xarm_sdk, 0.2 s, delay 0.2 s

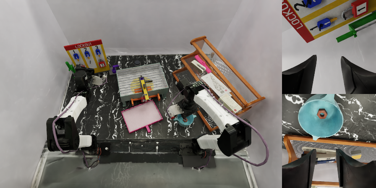R 196 -255 137, -1 0 -100, 87 50 -1, 39. L 413 397 239, 93 27 -27, -33 25 -91, 47. Camera -192 2 962, 51 2 -86, 1 -100 -2
right.set_servo_cartesian([196.1, -254.5, 136.9, -179.3, -0.2, 120.1])
right.set_gripper_position(362)
left.set_servo_cartesian([413.2, 396.6, 239.4, -106.3, 18.7, -79.3])
left.set_gripper_position(439)

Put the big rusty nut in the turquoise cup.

right.set_servo_cartesian([196.7, -257.1, 138.7, -179.3, -0.2, 120.6])
right.set_gripper_position(352)
left.set_servo_cartesian([413.1, 396.6, 239.6, -106.3, 18.7, -79.3])
left.set_gripper_position(450)
